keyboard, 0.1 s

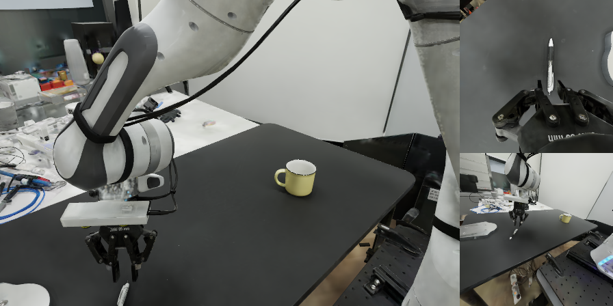R -210 500 421, 3 95 -32, -100 1 -6, 34. Camera 559, 0 47 88, 100 0 0

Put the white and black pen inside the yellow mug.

-
